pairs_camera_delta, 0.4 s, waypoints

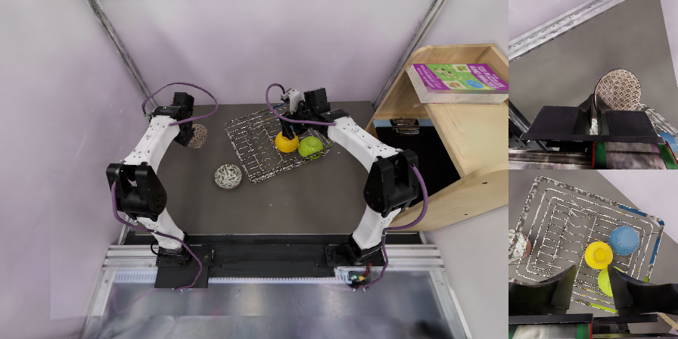R 140 -166 859, -48 -18 86, 74 -61 28, 66. L -281 -112 857, -45 7 89, 45 -84 30, 4. Camera 854, -4 -49 -87

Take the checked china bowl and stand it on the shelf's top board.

R: position x=-2 y=+11 z=-52 rotation rx=+3.8 ry=-5.6 rz=-5.8 grip=+1 | L: position x=+58 y=-31 z=-54 rotation rx=+6.4 ry=+9.2 rz=+11.8 grip=-4
